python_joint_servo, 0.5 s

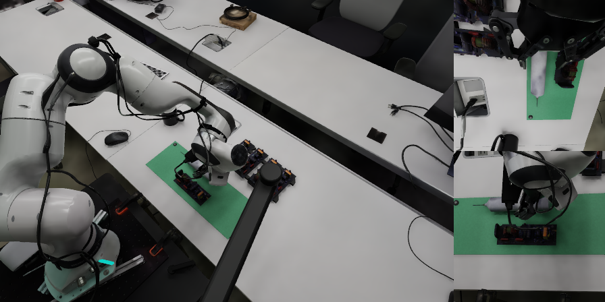R joints 44 61 -53 -122 92 102 18, 478 26 46, -3 57 -82, -100 -3 1, 76. Camera 145 -435 977, 41 39 -82, 69 -73 0
arm.servo_j([0.766, 1.063, -0.919, -2.137, 1.606, 1.784, 0.318])
arm.gripper.move(0.076)

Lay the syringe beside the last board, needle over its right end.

arm.servo_j([0.727, 1.105, -0.889, -2.096, 1.630, 1.780, 0.297])
arm.gripper.move(0.075)
